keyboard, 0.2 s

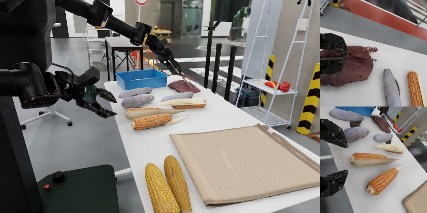R -183 360 814, 64 59 50, 12 56 -82, 56. L 118 330 1274, 65 72 -26, -74 51 -44, 6. Camera 426, 0 40 92, 100 0 0

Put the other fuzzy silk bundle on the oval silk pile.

R> x1 L> f9 w2 x6
